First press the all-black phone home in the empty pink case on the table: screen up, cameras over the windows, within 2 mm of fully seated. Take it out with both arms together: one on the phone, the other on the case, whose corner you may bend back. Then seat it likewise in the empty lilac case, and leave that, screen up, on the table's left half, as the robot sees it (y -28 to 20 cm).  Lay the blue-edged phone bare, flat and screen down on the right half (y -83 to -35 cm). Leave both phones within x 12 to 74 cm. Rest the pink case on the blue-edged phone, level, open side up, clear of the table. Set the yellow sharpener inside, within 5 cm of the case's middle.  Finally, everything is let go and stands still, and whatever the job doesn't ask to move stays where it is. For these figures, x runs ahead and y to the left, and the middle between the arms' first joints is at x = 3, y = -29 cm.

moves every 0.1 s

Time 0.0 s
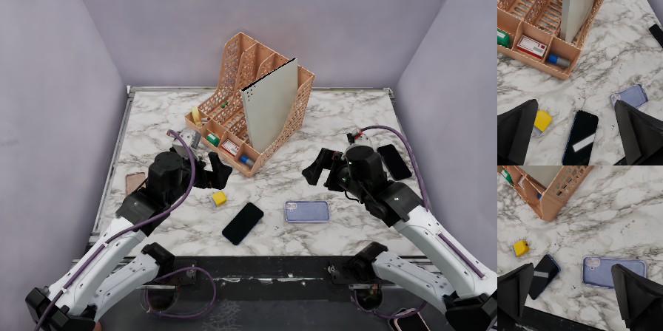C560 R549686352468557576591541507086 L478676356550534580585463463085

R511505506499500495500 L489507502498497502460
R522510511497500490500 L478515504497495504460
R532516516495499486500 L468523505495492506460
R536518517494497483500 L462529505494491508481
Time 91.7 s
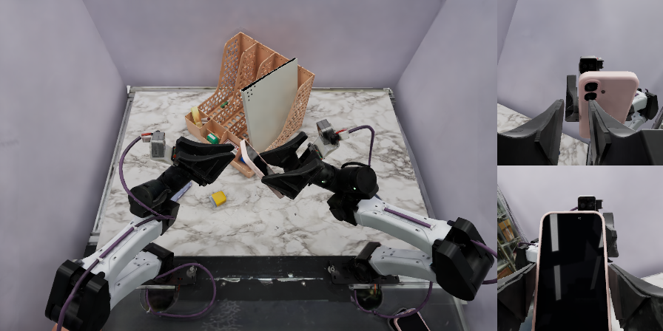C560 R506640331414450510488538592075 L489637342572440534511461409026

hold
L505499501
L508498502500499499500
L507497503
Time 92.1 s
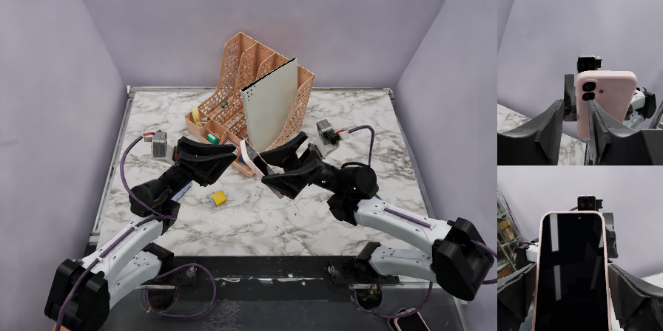C560 R506640331414450510488538592075 L490637341573440533509461408026

L507496505
L505495508500496499500
L506494507500496499500
L506495508500496499500
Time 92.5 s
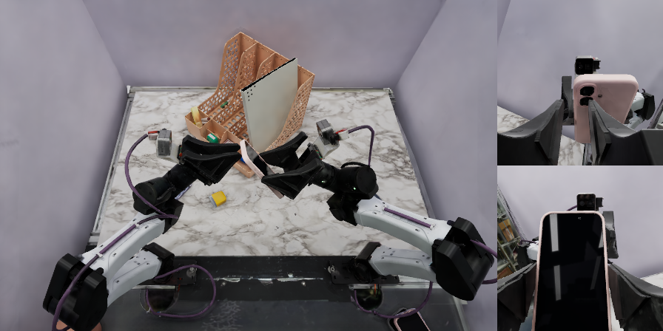C560 R506640331414450510488538592075 L492636341573440532508461408026

L506495508500496499500
L503496508500496499500
L501497507500496500500
L499498505500496500500
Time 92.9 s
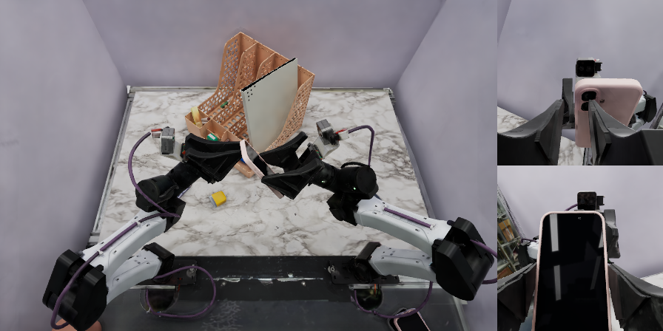C560 R506640331414450510488538592075 L494635343573441533509460409026

L499498504501497500500
L499498504501497499500
L498497503501497499500
L498497503501497499500
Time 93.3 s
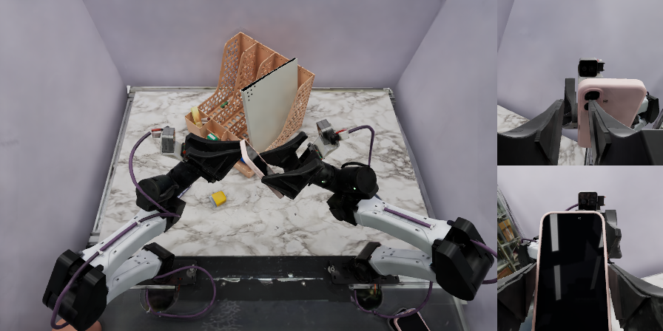C560 R506640331414450510488538592075 L494635343573441535510460409026

L499497501
L500498500
hold
hold
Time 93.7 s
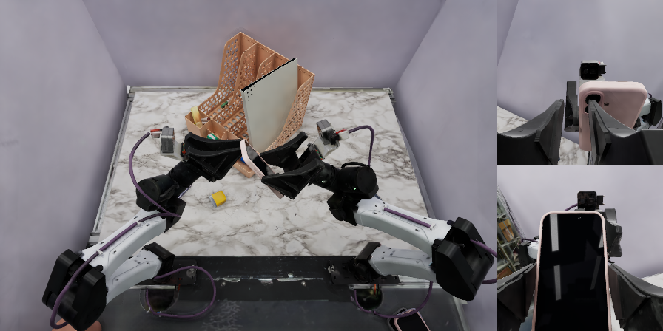C560 R506640331414450510488538592075 L494635344572440535512461409026

hold
hold
hold
L502499500
L504498500501501499500
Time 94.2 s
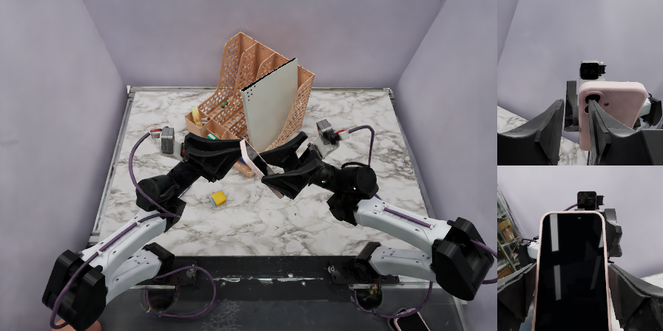C560 R506640331414450510488538592075 L494634343572440535512461409026

L505496501
L506496503
L506495503501500498500
R499502500 L507495503
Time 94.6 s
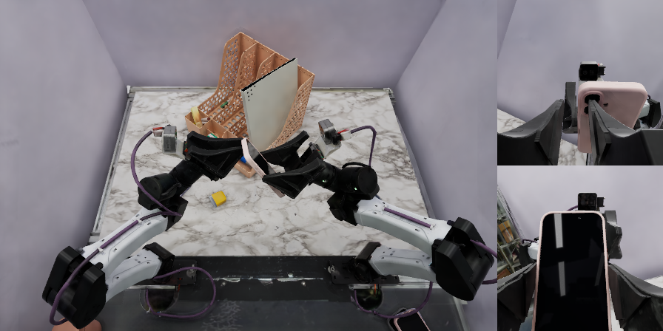C560 R507639332415448510489537592075 L495633344571439535511460409026

R498503500 L505497502
R498505500 L504498501
R497505499498498498490 L503499500
R497505498498498498490 L503499500
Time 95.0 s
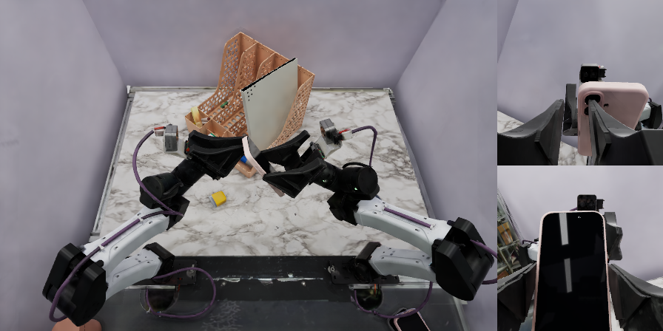C560 R507639332416448511489537592075 L496633344571439535511460409026

R497505498499498498490 L502500500
R497505499 L502500500
R498505499 L502499499
R499502499 L501498498
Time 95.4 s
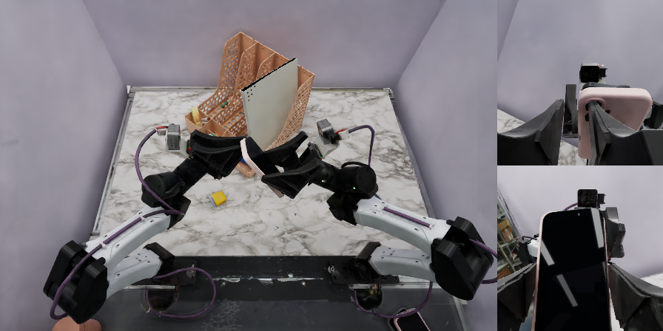C560 R506641332414450510489538592075 L497634345571439536511460409026

L499496497
R502496499 L498497498
R502495500 L498498498
R502495500 L498498498
